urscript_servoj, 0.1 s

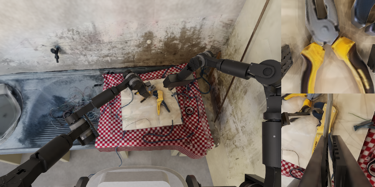R joints 18 84 -49 -67 144 45 19, 574 -182 254, 7 28 -96, 26 -93 -26, 5. L joints -136 -109 148 -52 -35 71 10, 625 -48 120, 13 -35 -93, -91 -42 3, 79. Camera 28 -23 1285, 45 1 -89, -2 -100 -2
servoj([0.3218, 1.4738, -0.8582, -1.1702, 2.5167, 0.7897, 0.3299]) # right
rq_move(240) # right
servoj([-2.3823, -1.8984, 2.5745, -0.9012, -0.6102, 1.2428, 0.1703]) # left
rq_move(2) # left

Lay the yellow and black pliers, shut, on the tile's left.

rq_move(254) # right
servoj([-2.3808, -1.8989, 2.5741, -0.9007, -0.6079, 1.2412, 0.1708]) # left
rq_move(134) # left
